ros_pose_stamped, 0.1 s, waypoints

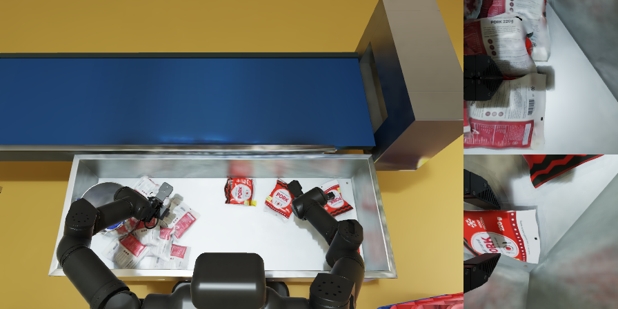R 472 -444 42, 31 -58 -75, 36 -66 66, 73. L 418 303 55, 19 3 -98, -53 -84 -13, 0. Camera 24 -20 1510, 43 1 -90, 0 -100 -1
right_pose: {position: {x: 0.4723, y: -0.4441, z: 0.0419}, orientation: {x: 0.907, y: 0.229, z: 0.084, w: 0.343}}
right_gripper: {position: 0.0733}
left_pose: {position: {x: 0.4176, y: 0.3033, z: 0.0548}, orientation: {x: -0.954, y: 0.283, z: -0.087, w: 0.044}}
left_gripper: {position: 0.0000}

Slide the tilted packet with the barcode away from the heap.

right_pose: {position: {x: 0.4566, y: -0.4108, z: 0.0429}, orientation: {x: 0.905, y: 0.231, z: 0.087, w: 0.346}}
right_gripper: {position: 0.0749}
left_pose: {position: {x: 0.4189, y: 0.3030, z: 0.0378}, orientation: {x: -0.954, y: 0.283, z: -0.086, w: 0.042}}
